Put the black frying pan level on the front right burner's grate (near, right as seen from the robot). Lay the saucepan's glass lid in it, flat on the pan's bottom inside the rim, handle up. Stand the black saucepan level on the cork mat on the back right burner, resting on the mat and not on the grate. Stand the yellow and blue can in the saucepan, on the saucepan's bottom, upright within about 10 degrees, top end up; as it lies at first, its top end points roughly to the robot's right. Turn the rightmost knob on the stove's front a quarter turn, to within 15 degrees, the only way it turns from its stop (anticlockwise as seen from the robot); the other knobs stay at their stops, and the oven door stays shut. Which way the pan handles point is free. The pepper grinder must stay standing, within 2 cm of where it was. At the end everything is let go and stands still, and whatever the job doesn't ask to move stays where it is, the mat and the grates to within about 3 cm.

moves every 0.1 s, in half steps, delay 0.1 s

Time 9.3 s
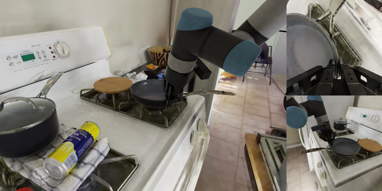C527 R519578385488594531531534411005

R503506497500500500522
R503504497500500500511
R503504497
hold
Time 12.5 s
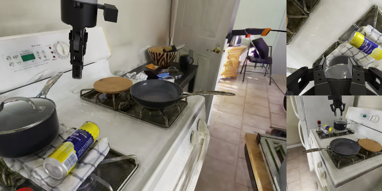C527 R452539357480598504522508403045

R319504434484502506500
R355512446489502503500
R385516458491502502500
R423514471493502502500
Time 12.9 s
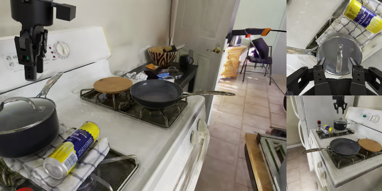C527 R429538349477597497520501402045

R453510482
R474508490
R487506494
R493504496
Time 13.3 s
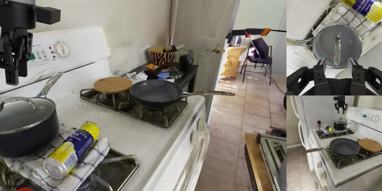C527 R423539347476597495520500402045

R496502499
hold
hold
hold
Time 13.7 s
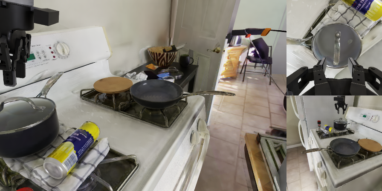C527 R423540346476597494520499402045

hold
R494518498502502499500
R487536496502506499500
R478566496502508499500
R473588494502508501500
R475584494502506501500
R480574496
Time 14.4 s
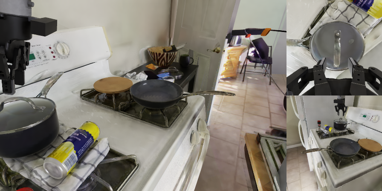C527 R420547346476597496517500401045

R488552498
R494534498
R498520499500500500460
R500512500500500500460
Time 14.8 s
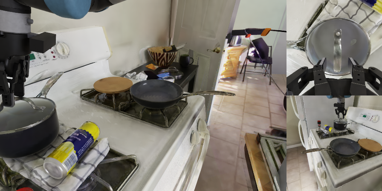C527 R418553345476597496516500401045

R500508500500500500460
R500506500
R500504500501500498469
R502502501501500498483
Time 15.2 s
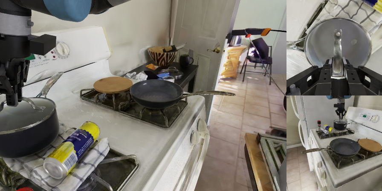C527 R418553345476597496516500401015

R502502499501500498485
R502502499501500498485
R502502499500500500485
hold
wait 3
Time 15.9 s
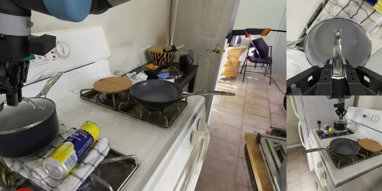C527 R418553345476597497516501401015

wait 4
R502486501
R504472501
R523454513499492498490
R542438527500486500490
R584438554500470500490
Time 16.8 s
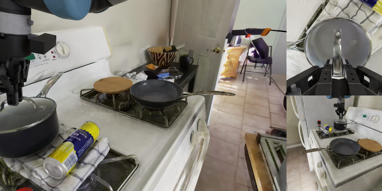C527 R420552346477597496517500402015

R622446580499456502490
R651460597499444502490
R668470608499438502490
R681476614499434502490
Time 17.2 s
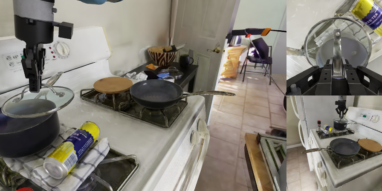C527 R432547354479597492532500405015

R688480619499432502490
R688488619499432504490
R687494616499434504490
R687508616499436504490
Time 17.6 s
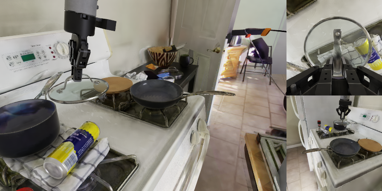C527 R456546370482597485560499420015

R687520616499436504490
R683530615499438502490
R680536612499440502490
R681540612499440502490
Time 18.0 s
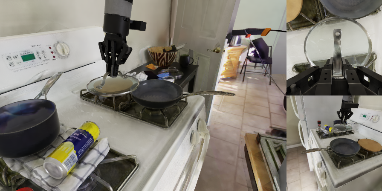C527 R478550384486597481579499439015

R683544613499440502490
R672548608501448502490
R660550600501454502490
R627546579501468502490
